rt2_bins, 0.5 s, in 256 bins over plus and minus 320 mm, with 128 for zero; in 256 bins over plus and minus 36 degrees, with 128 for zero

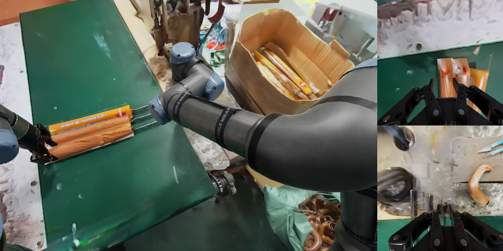R 646 -56 356, 0 -1 -100, -96 -28 0, 27. L 517 445 382, 1 -9 -100, 98 18 -1, 58. Camera 156 1 1080, 50 -8 -86, -15 -99 0

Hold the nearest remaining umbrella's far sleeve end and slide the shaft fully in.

0 128 128 128 128 128 128 178 128 128 120 128 128 128 88
